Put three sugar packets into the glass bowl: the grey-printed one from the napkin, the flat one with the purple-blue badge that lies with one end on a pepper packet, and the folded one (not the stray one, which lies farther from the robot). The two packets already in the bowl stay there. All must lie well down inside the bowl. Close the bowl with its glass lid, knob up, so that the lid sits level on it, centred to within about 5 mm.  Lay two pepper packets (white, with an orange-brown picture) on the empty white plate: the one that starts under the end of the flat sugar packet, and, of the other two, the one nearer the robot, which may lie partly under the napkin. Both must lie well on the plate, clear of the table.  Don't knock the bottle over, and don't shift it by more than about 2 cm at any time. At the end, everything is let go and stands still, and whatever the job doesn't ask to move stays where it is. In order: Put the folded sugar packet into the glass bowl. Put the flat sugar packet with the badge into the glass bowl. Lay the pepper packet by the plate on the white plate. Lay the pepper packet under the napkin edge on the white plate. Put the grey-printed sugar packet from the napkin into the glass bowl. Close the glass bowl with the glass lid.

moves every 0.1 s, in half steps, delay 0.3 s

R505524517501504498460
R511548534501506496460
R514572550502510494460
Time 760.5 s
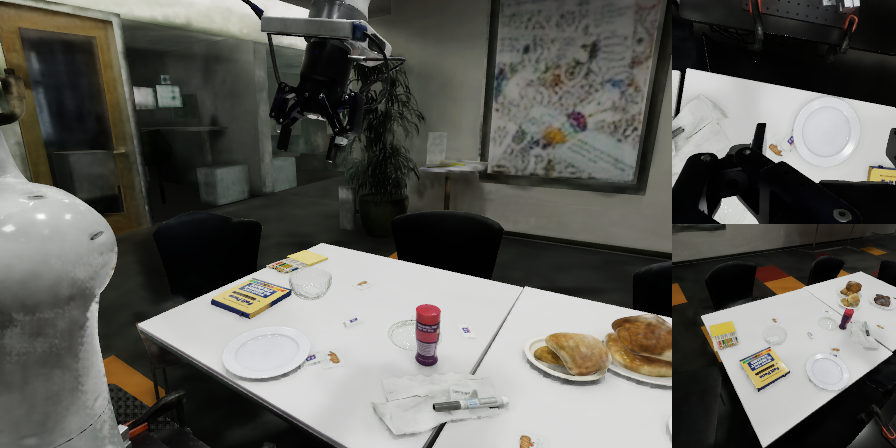C516 R485519402473595482414484548088e423444328

R508562543501510496465
R506566547503510497475
R507566551504512495485
R509572557505514493494
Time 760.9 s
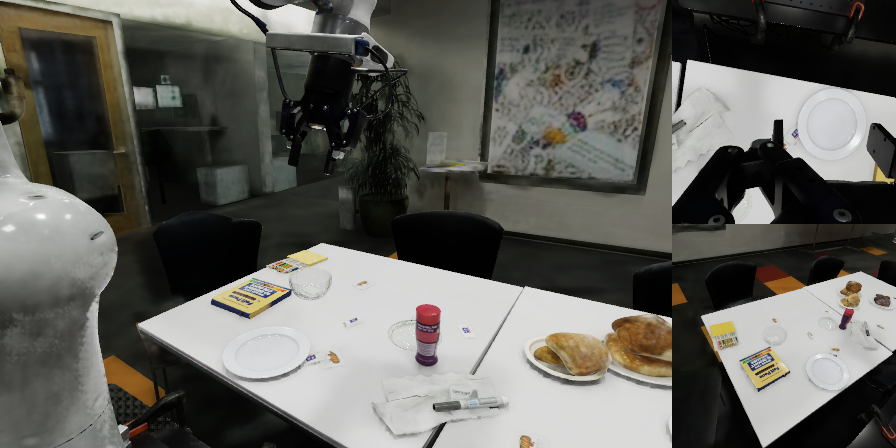C516 R487525405474595483414485549060e424444330

R505556546504512495500
R506560547504512495500
R507564551504512495500
R509572557505514493500
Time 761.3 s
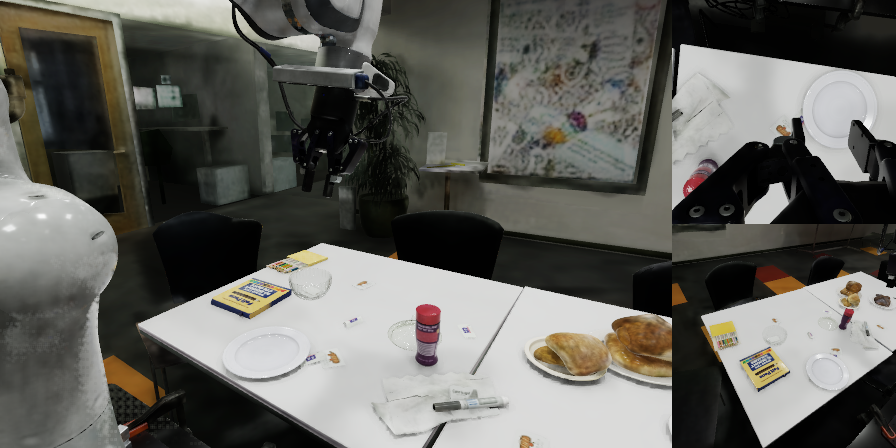C516 R489534411476596485416487552040e426444334

R505558544504512495500
R506562547504512495500
R508564550504512495500
R509572557504514495500
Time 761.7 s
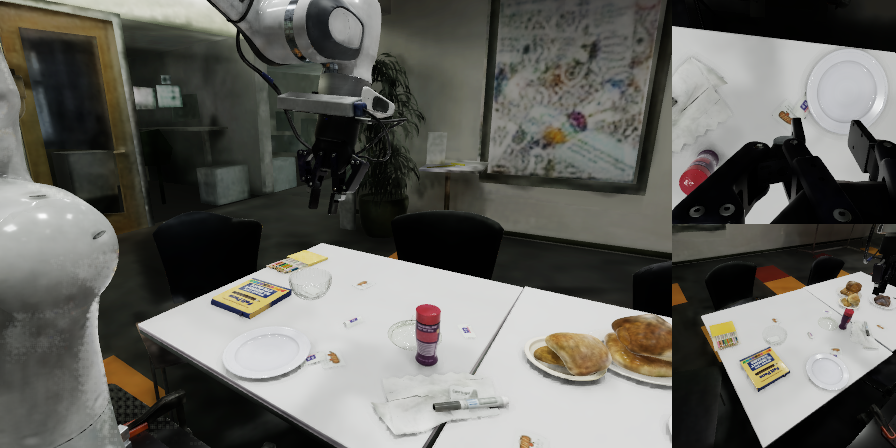C516 R491544419479597488418489556039e429445340

R506558547503512497500
R508562548501512496500
R511564553502514494500
R512572560505514493500
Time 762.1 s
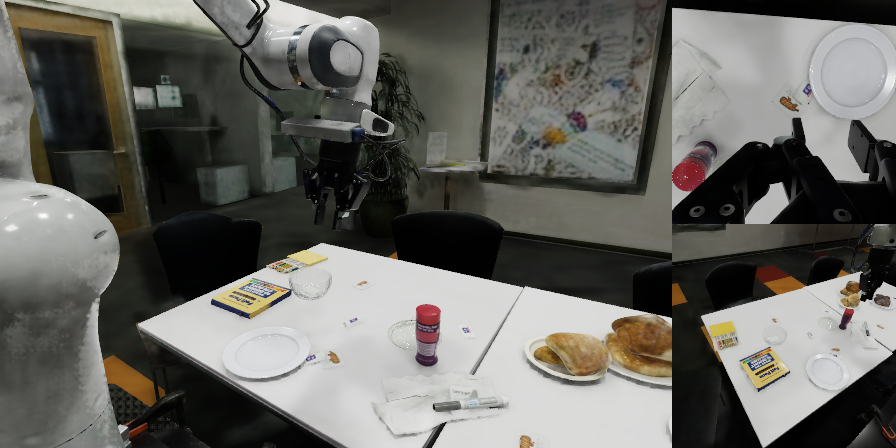C516 R493554425481598491420491559039e433446345

R508556550504512495500
R510560550501512496500
R513562553502512494500
R516568561504514495500
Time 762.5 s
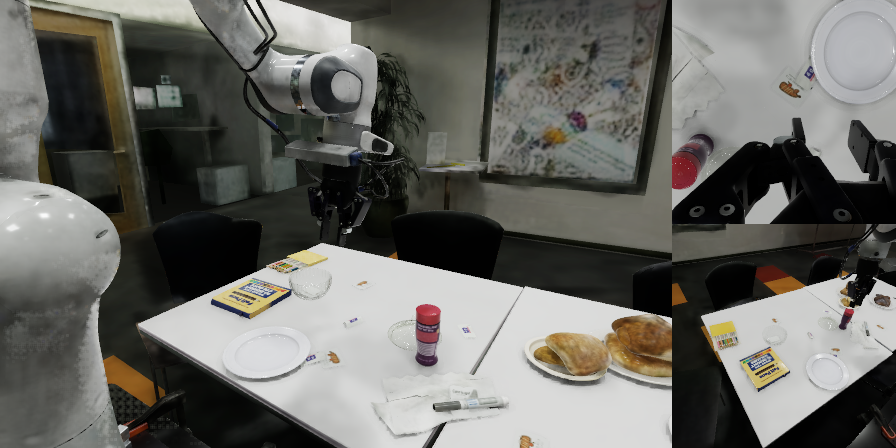C516 R495563432484598492423492563039e436447352

R513554553503512497500
R516558557501512496500
R519562560502512494500
R520570567503514492500
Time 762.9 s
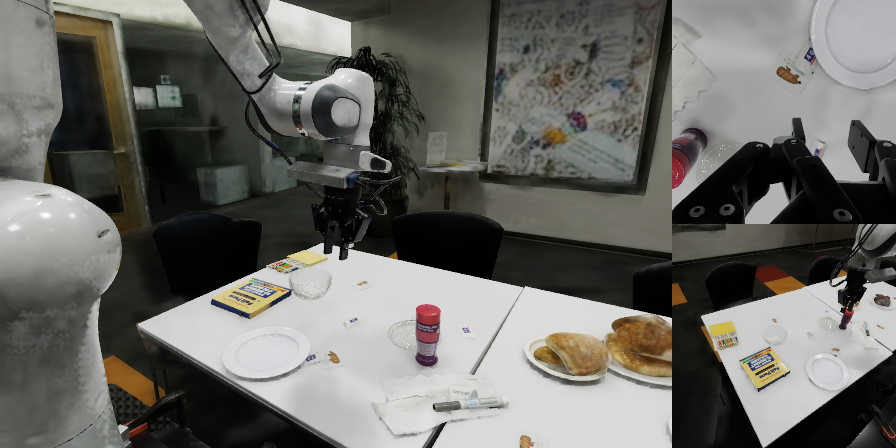C516 R496573437487599494425494566039e439450359

R514558556502512494500
R516562557501512496500
R517564559502512494500
R520570567504514495500
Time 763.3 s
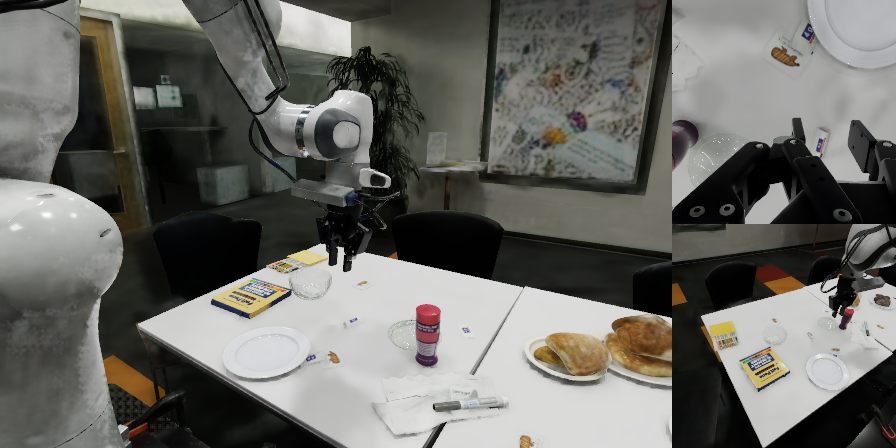C516 R498581443490599495428496569039e442453365

R516556557504512495500
R516562557501512496500
R517566559502512494500
R519570564502514494500
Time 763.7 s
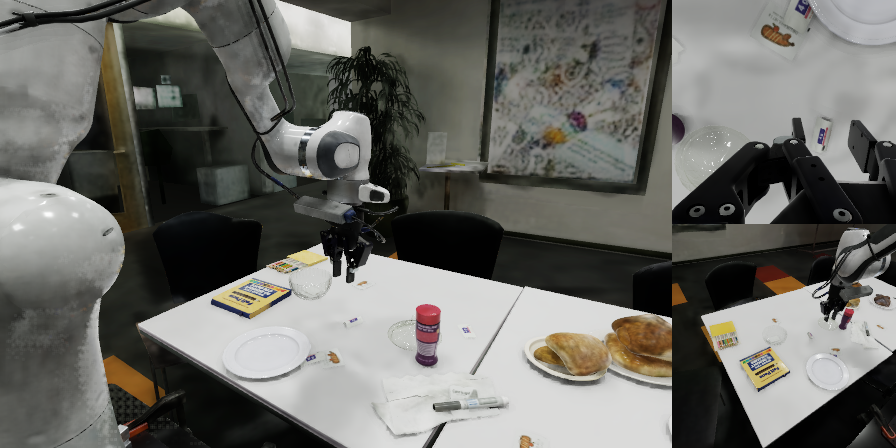C516 R500590450493600496431497572039e446458373

R516560555502512494500
R515558548501510496500
R515550541501510496500
R514542537501508496500
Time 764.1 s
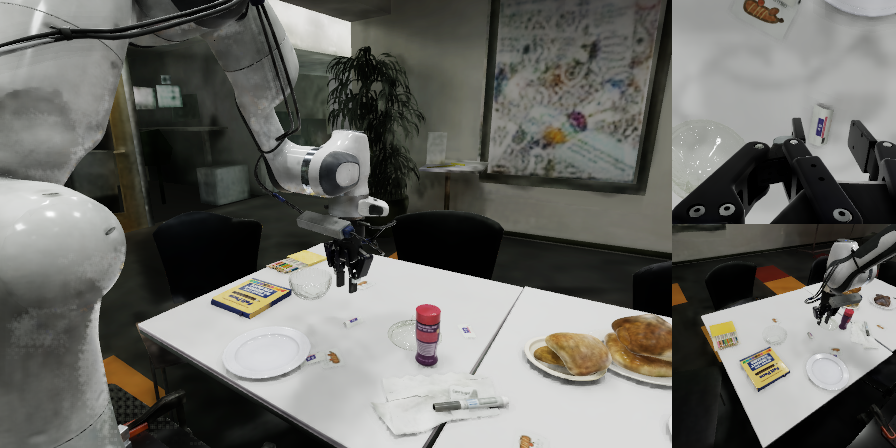C516 R502599456495600497434499575039e448464380

R512536532501508496500
R511530527501508496500
R510526525501506498500
R510522520501506498500
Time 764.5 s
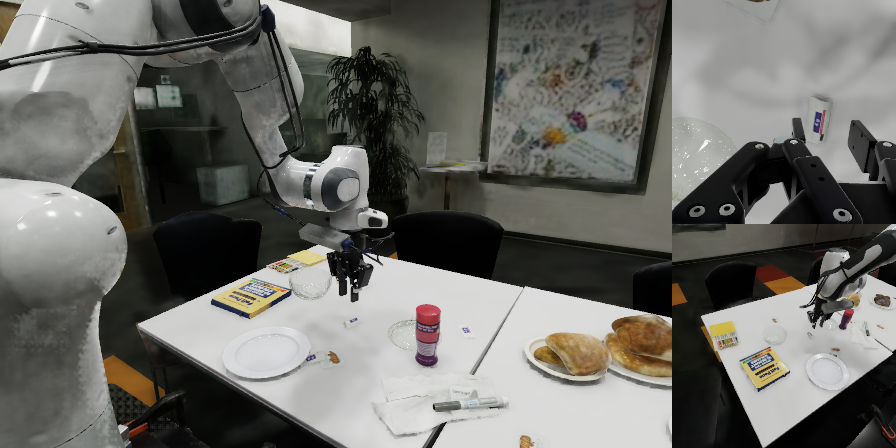C516 R503608461497600498436500577039e450470386

R510520520501506498500
R508518520501506498500
R508518520501506498500
R507514517
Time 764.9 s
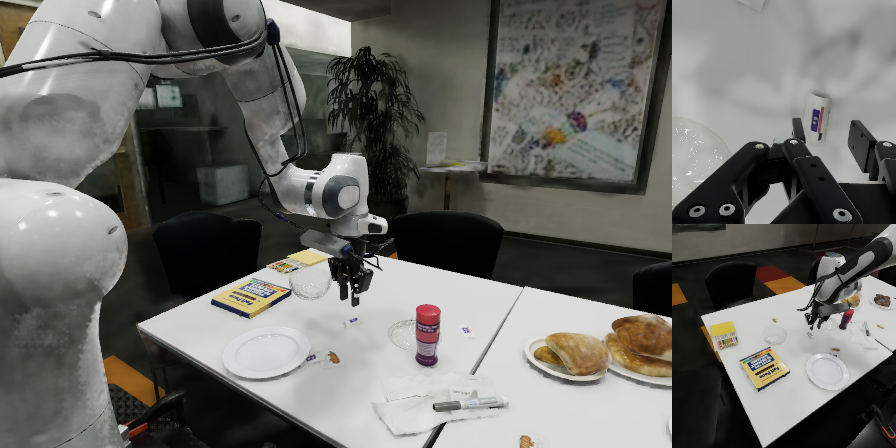C516 R504612463498600498438501578039e451473389

R508510513
R507506511
R507502509
R505500508
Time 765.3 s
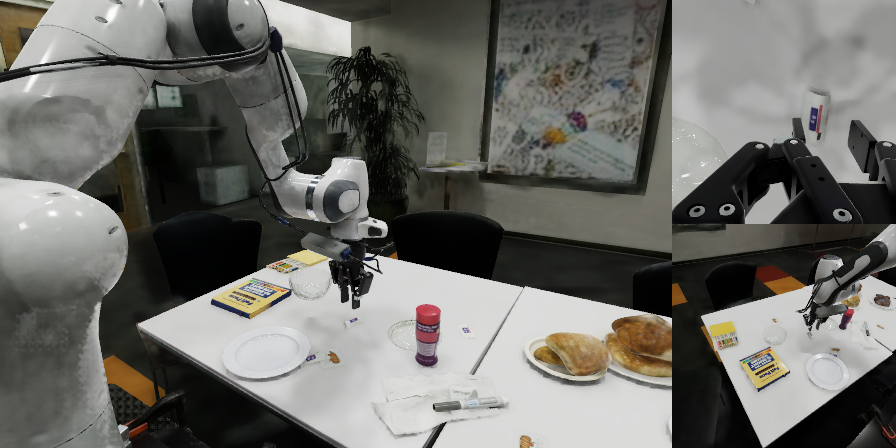C516 R504614465499600498438501579039e452475391

R505500508
R504500506
R503502503
hold
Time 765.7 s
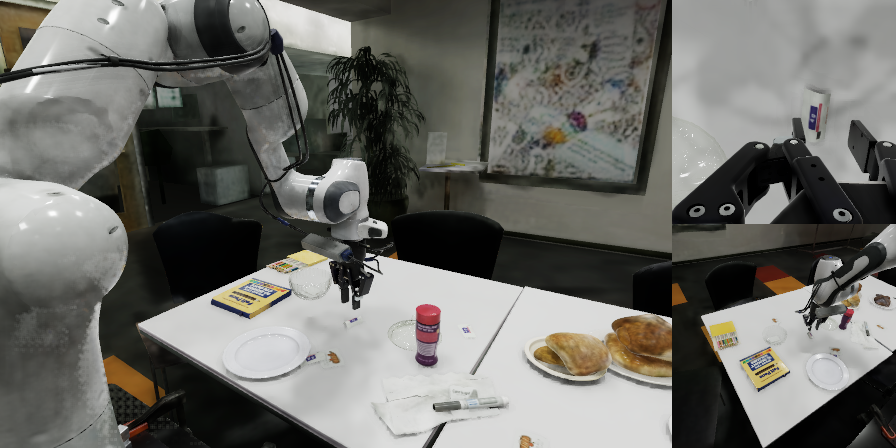C516 R504615465499600498439501579039e452476391

hold
hold
hold
hold
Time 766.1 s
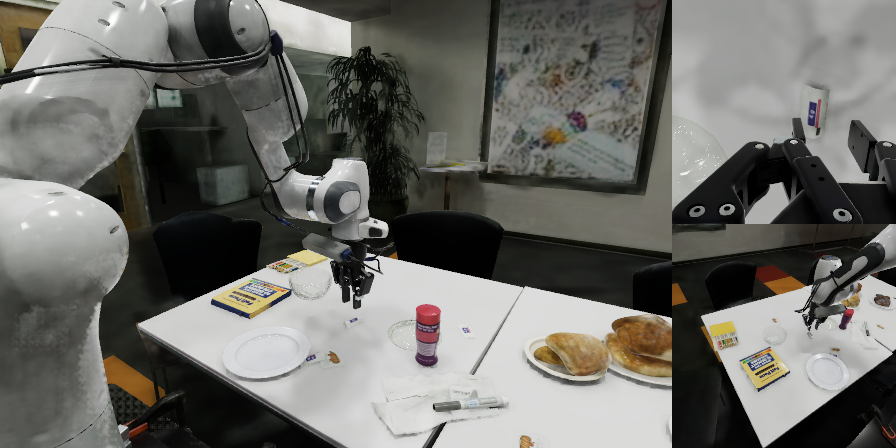C516 R505615466499600498440501580039e452476392

hold
R500504500
R500510500
R501516498
R503520499
R502518501
R502518501
R502518501502502501500
R504518501
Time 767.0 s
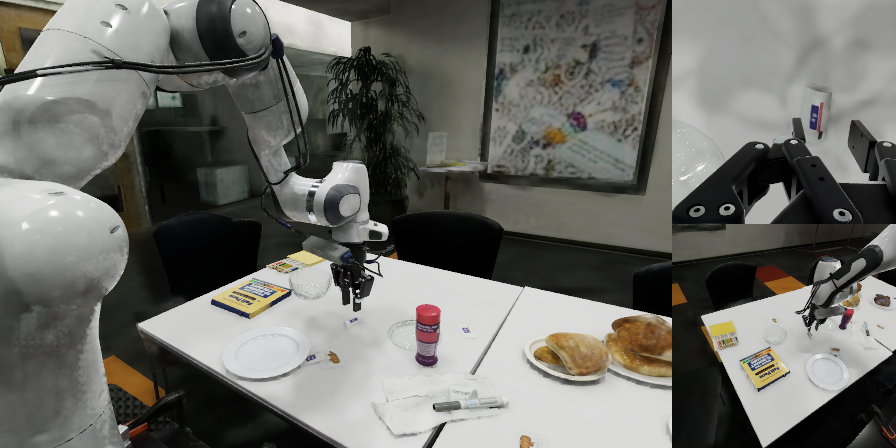C516 R505617465499600498440501580039e452477392

R504520501
R504516501
R504516501
R504518501
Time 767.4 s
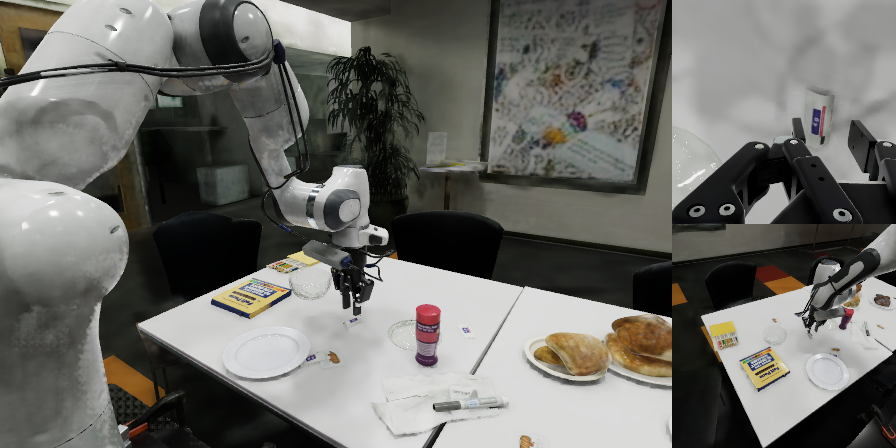C516 R505619465499600498441501580039e452479393

R500500500
R500500500
hold
hold
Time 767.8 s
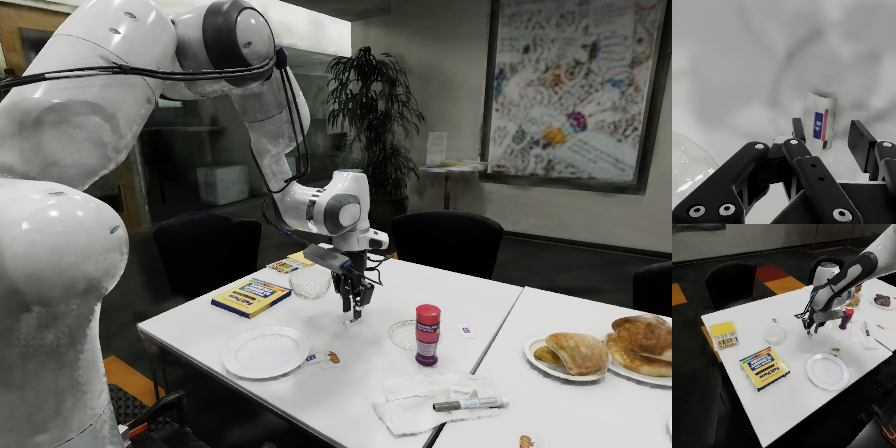C516 R505622465499600498441501581039e453480394

R500496500500500500473
R500494500500500500473
R498494499500500500477
R499496497500500500487
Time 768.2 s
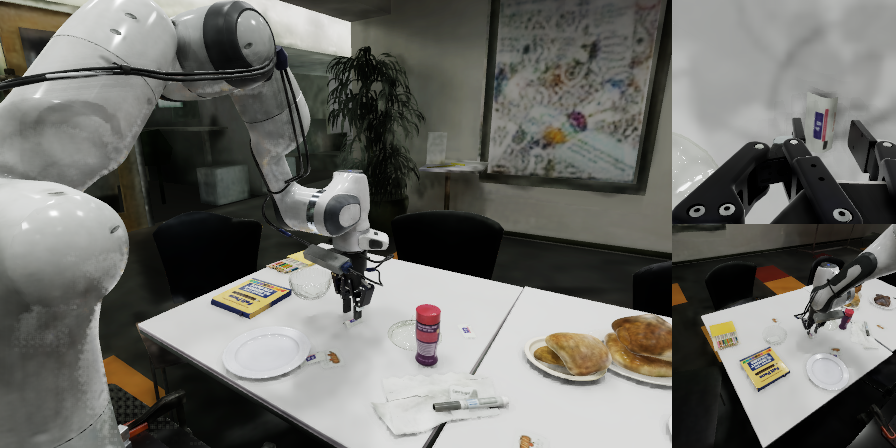C516 R505622465499600498441501581038e453480394

R499496497
R499496497
R499496497
R499496497
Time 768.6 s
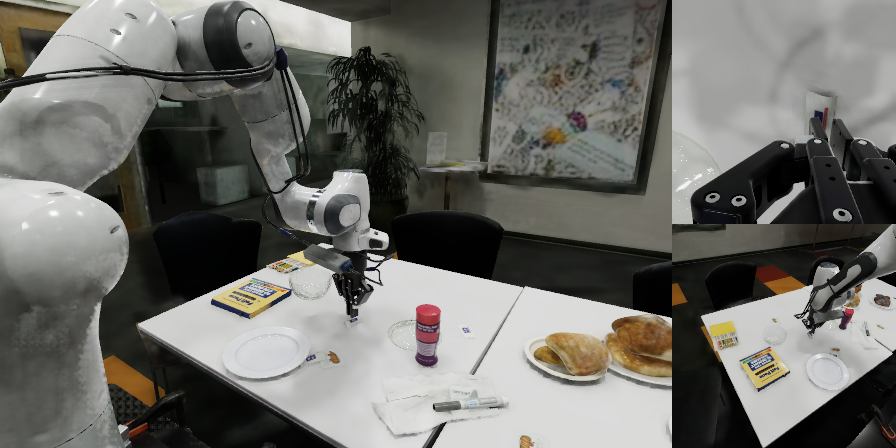C516 R505622466499600498441501581013e453480394

R499496497
R499496497
R499496497
R499496497
R499496497
R497498497
R497498497
R498500495
R498500495
R498500495
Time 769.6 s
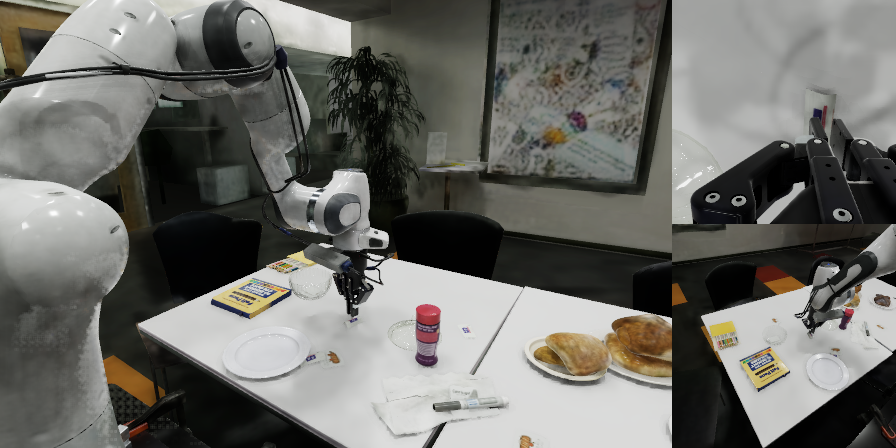C516 R505621466500600498441501581013e453480394

R497500497
R497500497
hold
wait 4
R500502500500500500527
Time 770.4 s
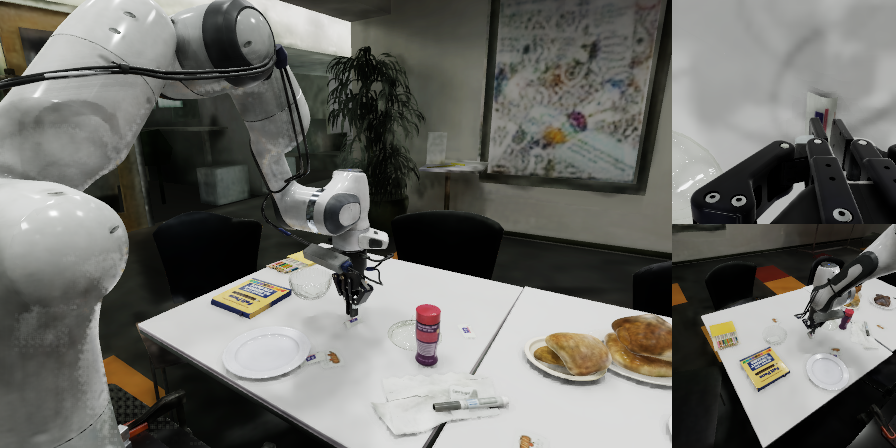C516 R505621465499600498441501581013e453480394

R500504500502502501527
R500508500502502501524
R502510501502502501514
R501514503500500500505
R502516505
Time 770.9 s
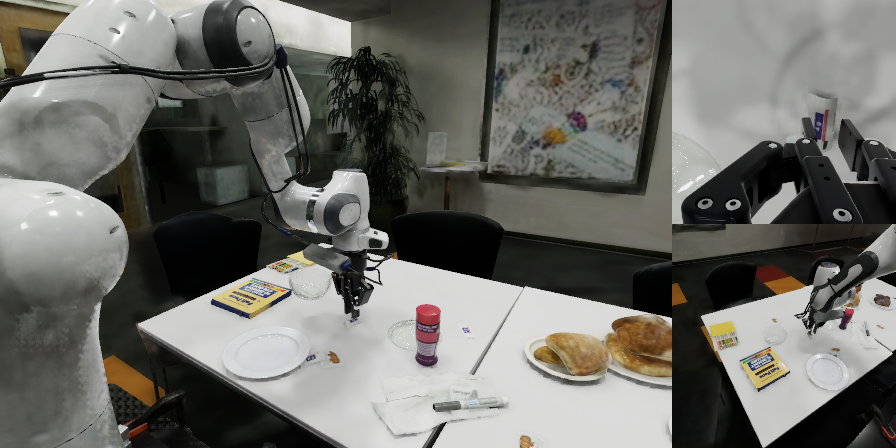C516 R505621465499600498441501581030e453480394

R502520507
R504524506
R504526506
R506528506
R505528508
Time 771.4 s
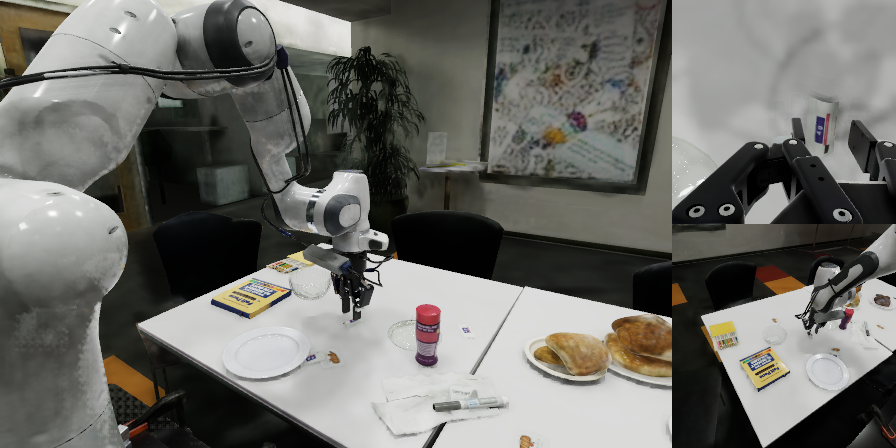C516 R505622465499600498441501581040e453480394

R507528511
R509528512
R509526512
R509526512
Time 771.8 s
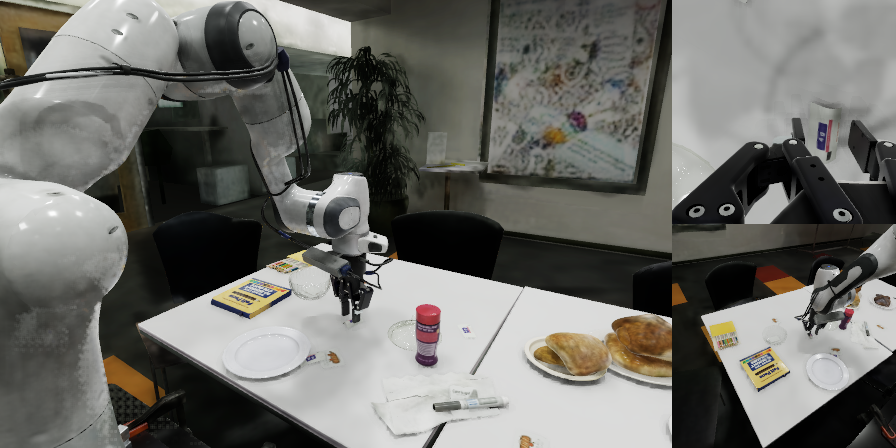C516 R504623464498600497441501581040e453481394

R510528512
R510528514
R510528514
R510528514
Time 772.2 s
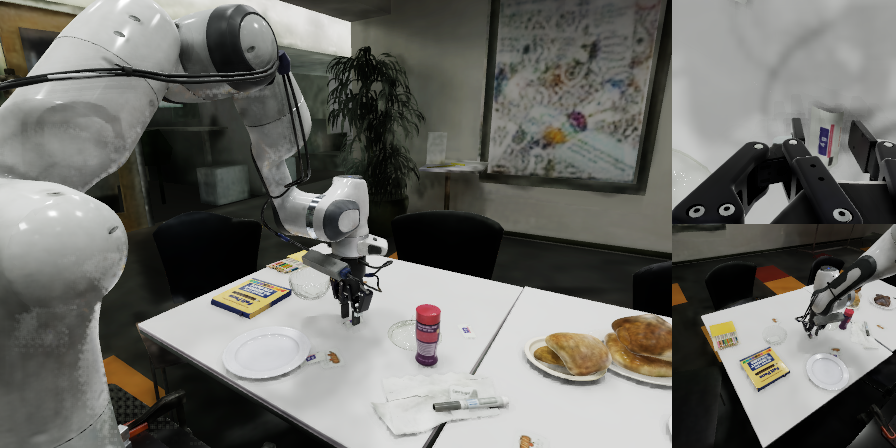C516 R504625464498600497441501581040e454481394

R510528514
R511528517
R511528517
R511528517
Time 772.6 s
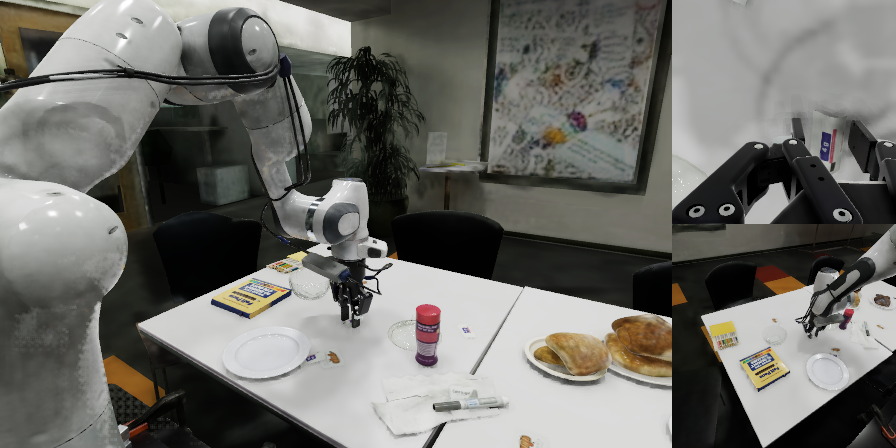C516 R504626463498600497441501581040e454482395

R511530517
R511532517
R511534517
R511538517
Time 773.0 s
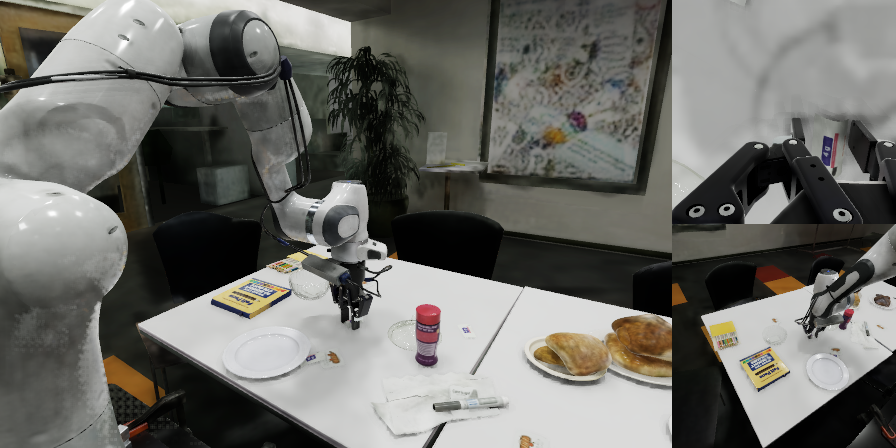C516 R504627463498600497441501581040e454483395

R511540517
R511540517503500499473
R500500500500500500473
R500500500500500500476
R502502494500500500486
R504502495500500500488
R503502497500500500488
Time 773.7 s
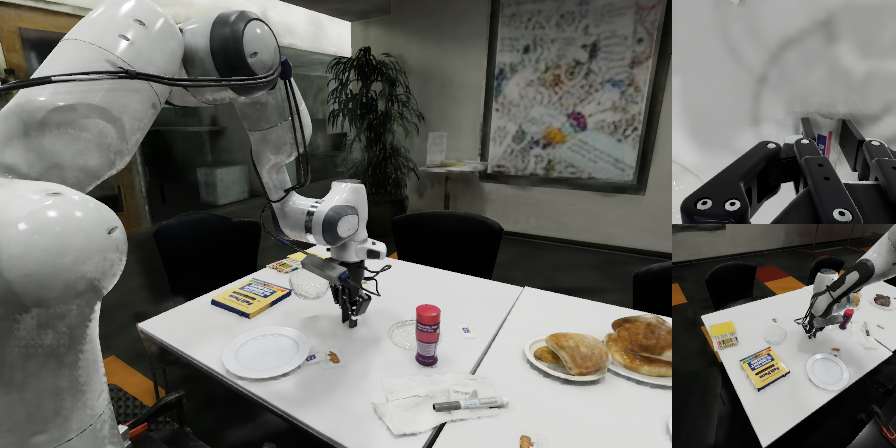C516 R503627464498600498441501581026e454482395

R503502497500500500488
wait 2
R503482499
R500462500
R486430522500504500490
R468404542500506500490
R445396570498510499490
R431398592498510499490
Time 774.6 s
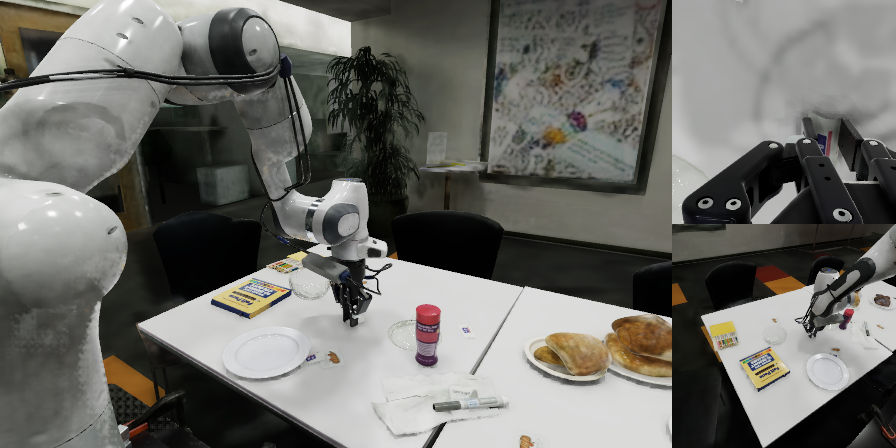C516 R504625464499600498441501581025e453481394

R431420596498510499490
R441440592496510499490
R453456583496510499490
R477476558496506499490
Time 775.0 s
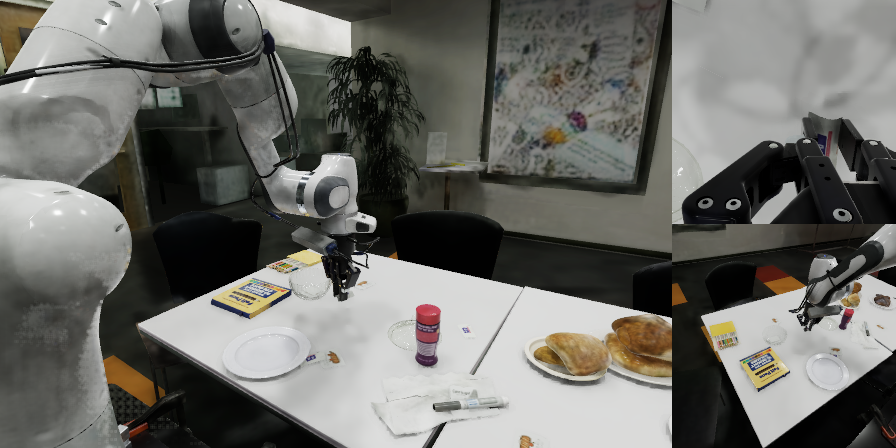C516 R496611474498600500444499583025e448476393

R478478560497506497490
R476478566497506497490
R467474580495508496490
R476482568495506496490
